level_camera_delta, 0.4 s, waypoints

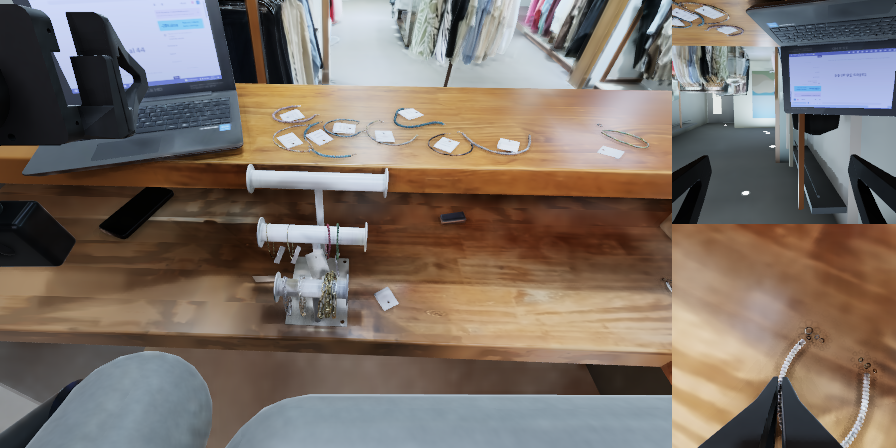R 587 477 298, -29 75 60, 90 1 43, 2. L -196 102 254, 0 37 93, -100 0 -1, 89. Base. Camera 493, 0 71 70, 100 0 0

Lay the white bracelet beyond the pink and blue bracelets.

R499470504501500500498 L500474500499500500500 B500500501
